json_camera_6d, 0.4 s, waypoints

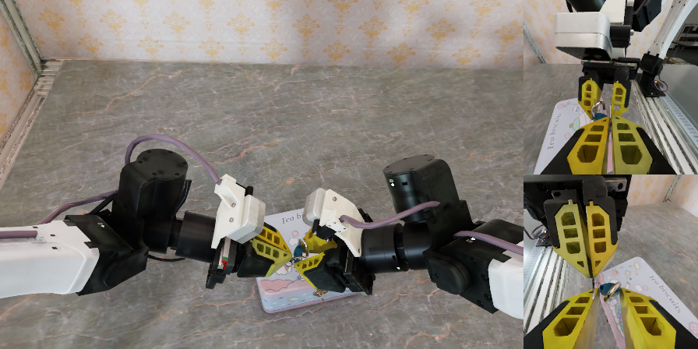R 59 110 627, -81 19 55, 24 -76 61, 23. L 26 102 600, 97 22 13, -9 77 -63, 1. Camera 697, -2 -62 -78
{"right": {"position": [0.059, 0.110, 0.627], "rotation": [-0.532, -0.627, -0.569, 0.237, -0.755, 0.611], "gripper": 0.023}, "left": {"position": [0.026, 0.102, 0.600], "rotation": [0.242, -0.599, -0.763, -0.086, 0.770, -0.632], "gripper": 0.001}}

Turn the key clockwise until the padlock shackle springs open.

{"right": {"position": [0.058, 0.108, 0.620], "rotation": [-0.538, -0.494, -0.683, -0.081, -0.777, 0.625], "gripper": 0.000}, "left": {"position": [0.030, 0.094, 0.598], "rotation": [0.234, -0.596, -0.768, -0.074, 0.777, -0.626], "gripper": 0.000}}
